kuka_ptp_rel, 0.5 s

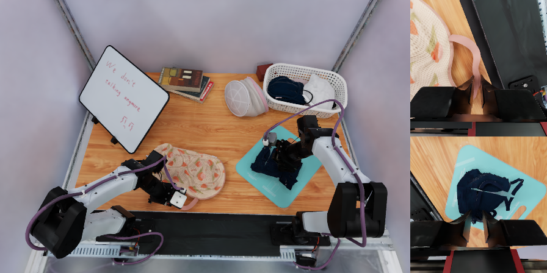R joints 1 77 51 -55 -28 -67, 232 -253 81, 13 46 -88, 95 -32 -3, 29. L joints -33 66 28 -45 36 78, 100 154 22, -23 -56 -80, -92 39 0, 11. Camera -172 12 955, 51 2 -86, 2 -100 -1

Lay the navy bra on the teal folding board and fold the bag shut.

R: PTP_REL {A1 -0.12, A2 0.29, A3 -0.05, A4 0.17, A5 0.06, A6 0.19}
R: GRIP(0.0)
L: PTP_REL {A1 0.03, A2 0.12, A3 0.22, A4 -0.13, A5 0.00, A6 0.06}
L: GRIP(0.0)
